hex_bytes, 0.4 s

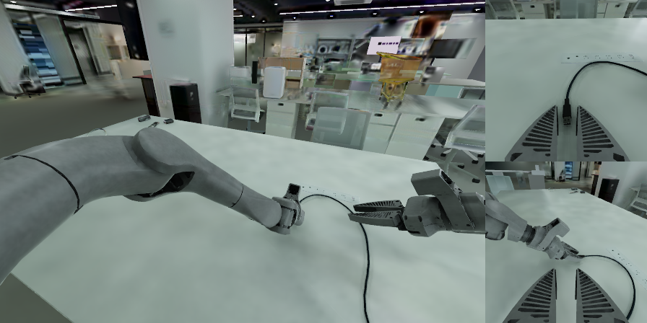R 327 402 409, -59 57 58, 69 -2 72, 35. L 214 584 601, 34 64 69, 90 0 -44, 35. Base. Camera 606, 0 50 87, 100 -1 0

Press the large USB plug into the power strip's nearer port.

800800800800800800B2B7FB805807800800800B74800800800
